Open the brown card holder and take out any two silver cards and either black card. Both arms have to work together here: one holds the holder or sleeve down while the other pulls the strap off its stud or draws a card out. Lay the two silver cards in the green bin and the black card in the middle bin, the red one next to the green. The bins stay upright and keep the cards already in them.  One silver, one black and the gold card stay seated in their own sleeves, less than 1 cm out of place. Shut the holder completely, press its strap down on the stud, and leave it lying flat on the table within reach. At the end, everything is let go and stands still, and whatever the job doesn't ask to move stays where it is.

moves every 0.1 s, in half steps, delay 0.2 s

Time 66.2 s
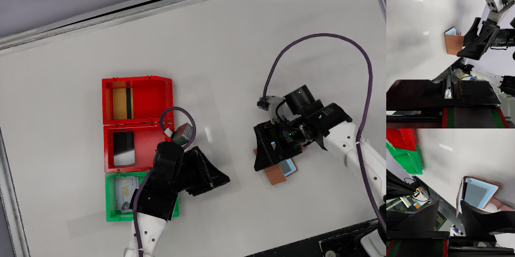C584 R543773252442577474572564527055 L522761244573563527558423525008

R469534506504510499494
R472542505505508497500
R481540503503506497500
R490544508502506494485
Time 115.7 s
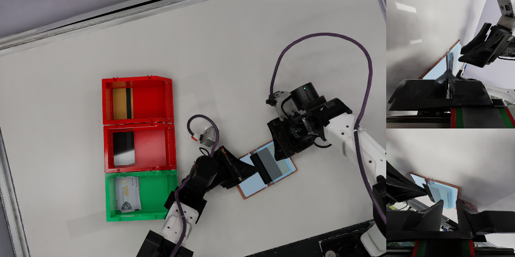C584 R559789260462591481581542540034 L543787250577548542542412524001

R514520495500496492500
R514520493501496490500
R514520493501496490500
R514520493501496490500 L501500498498500501510
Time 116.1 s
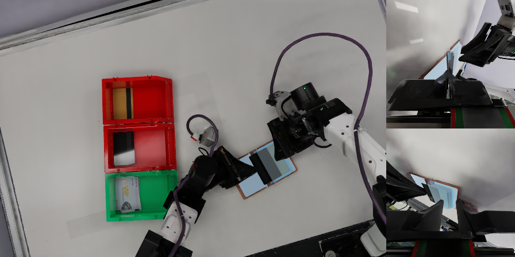C584 R559789260462591481581542540034 L543787250577548542542412524001

R514520493501496490500 L501500498498500501510
R514520493501496490500 L502500499498500501508
R514520493501496490500 L504496501
R514520493501496490500 L503494503
R514520493501496490500 L503494503
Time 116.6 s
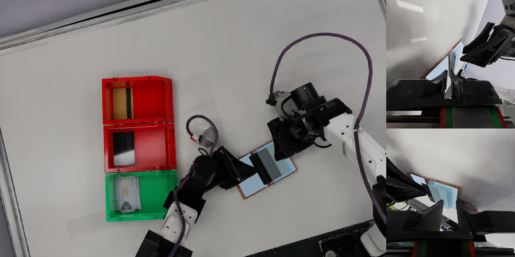C584 R559789260462591481581542540034 L543788250577550541543413526010

R514520493501496490500 L509494506
R514520493501496490500 L514492508
R514520493501496490500 L514492510
R514520493501496490500 L517492515
R514520493501496490500 L520492518
R514520493501496490500 L521492516
R514520493501496490500 L519494513
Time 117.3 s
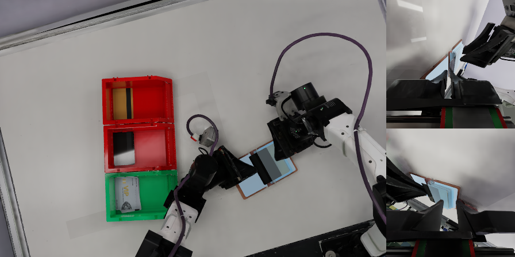C584 R559789260462591481581542540034 L543788250577550540543414526010

R514520493501496490500 L514500510
R514520493501496490500 L510502509
R514520493501496490500 L509502511
R514520493501496490500 L509500511
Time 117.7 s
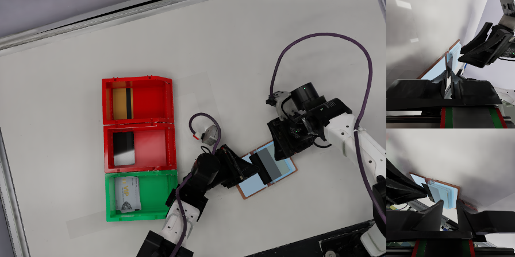C584 R559789260462591481581542540034 L544787250577550540543413525010

R514520493501496490500 L509502511
R514520493501496490500 L508502508
R514520493501496490500 L504500507
R514520493501496490500 L501500504
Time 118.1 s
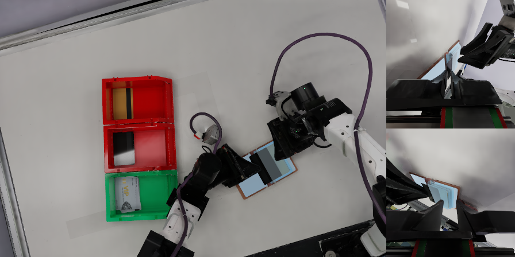C584 R559789260462591481581542540034 L545787251577550541543413526010

R514520493501496490500 L499498504
R514520493501496490500 L499498504
R514520493501496490500 L499498504
R514520493501496490500
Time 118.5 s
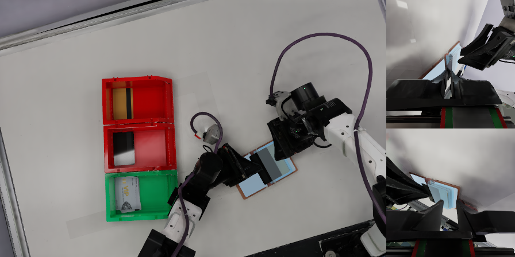C584 R559789260462591481581542540034 L545787251576550541543413526010

R514520493501496490500
R514520493501496490500
R514520493501496490500 L499498502502500501495
R514520493501496490500 L499498502502500501495
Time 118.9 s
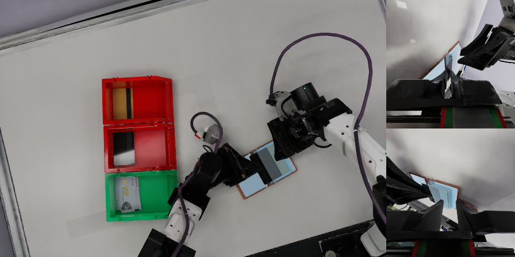C584 R559789260462591481581542540034 L546787252577550541542413526010

R514520493501496490500 L499496502502500499494
R514520493501496490500 L499496502502500499495
R514520493501496490500 L500496500502500499495
R514520493501496490500 L502496501502500499495
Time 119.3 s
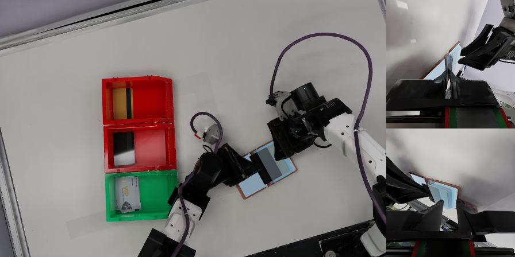C584 R559789260462591481581542540034 L546787252576550541543413526006

R514520493501496490500
R514520493501496490500 L500496500
R514520493501496490500
R514520493501496490500
R514520493501496490500
R514520493500496492500
R514520493501496490500
R514520493501496490500
R514520493501496490500
